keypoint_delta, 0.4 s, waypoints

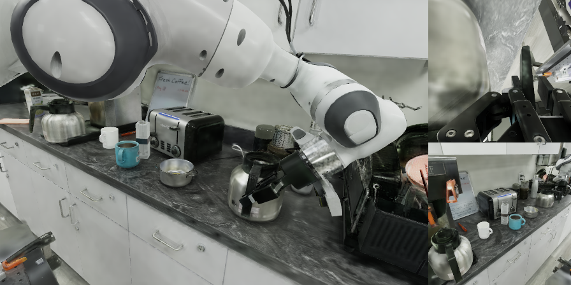R 107 298 435, -70 70 12, -34 -19 -92, 27. Camera 396, 3 34 94, 100 -9 0

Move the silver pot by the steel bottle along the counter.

R502499507490495469510505518
